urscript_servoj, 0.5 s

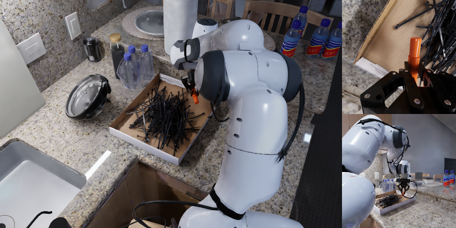R joints 6 35 13 -94 -5 133 -2, 669 225 71, 4 10 -99, -40 92 7, 21. Camera -244 78 871, 68 19 -71, 26 -96 0
servoj([0.1114, 0.6132, 0.2308, -1.6370, -0.0887, 2.3144, -0.0313])
rq_move(194)

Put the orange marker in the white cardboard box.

servoj([0.1215, 0.6743, 0.2182, -1.6605, -0.1283, 2.4058, -0.0426])
rq_move(255)
